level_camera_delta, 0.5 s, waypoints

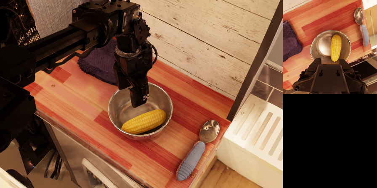R -17 501 329, 4 99 -13, 51 -13 -85, 42. Camera 595, 0 84 54, 100 0 0

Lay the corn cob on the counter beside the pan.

R518520483503509498500
